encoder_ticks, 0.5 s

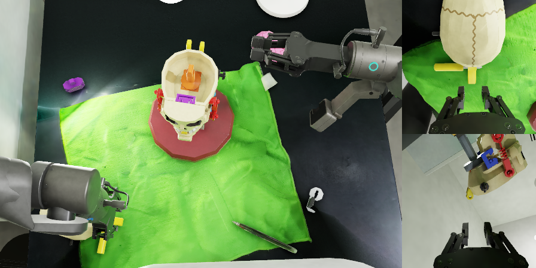R joints 69 52 -105 -77 -80 12 -60, 452 -80 239, 17 99 2, -88 14 46, 25. L joints -96 47 138 -128 136 -48 15, 220 173 49, -2 -7 -100, 98 -17 -1, 27. Camera 105 19 891, 30 -1 -95, -3 -100 0
2829,2643,855,1169,1142,2183,1370,25,951,2585,3621,595,3597,1497,2222,27

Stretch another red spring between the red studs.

2829,2643,855,1169,1142,2183,1370,26,975,2570,3620,625,3593,1510,2221,28
